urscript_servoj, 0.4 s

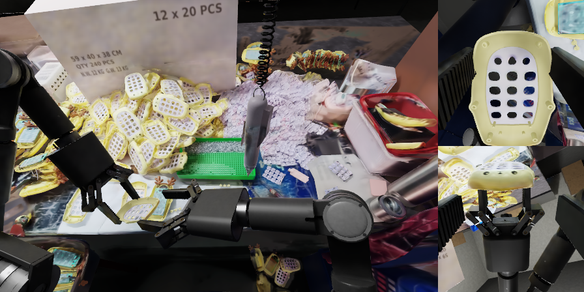R joints -86 107 79 -110 45 90 142, 389 120 192, 14 90 -40, -89 29 34, 72. L joints -127 -98 104 -91 -50 137 -126, 406 208 127, -43 -39 -82, 90 -31 -32, 58. Camera 262 -34 597, 57 5 -82, 4 -100 -4
servoj([-1.4924, 1.8715, 1.3745, -1.9236, 0.7820, 1.5622, 2.4747]) # right
rq_move(10) # right
servoj([-2.2084, -1.7124, 1.8099, -1.5947, -0.8677, 2.3992, -2.2072]) # left
rq_move(56) # left

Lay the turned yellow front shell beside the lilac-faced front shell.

servoj([-1.4335, 1.7794, 1.3239, -1.9343, 0.8319, 1.5320, 2.5446]) # right
rq_move(2) # right
rq_move(80) # left
